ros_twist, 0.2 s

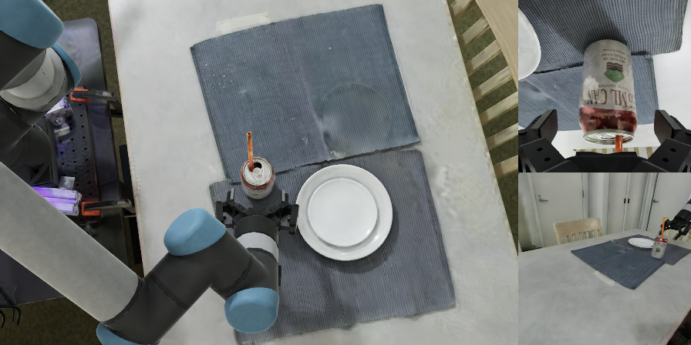R 471 -186 122, 16 69 -71, -98 22 0, 85. Camera 439 -363 1132, 4 21 -98, 98 -18 0

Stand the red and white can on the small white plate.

twist: {linear: {x: 0.013, y: 0.047, z: -0.051}, angular: {x: 0.00, y: 0.00, z: 0.00}}
gripper: {position: 0.085}
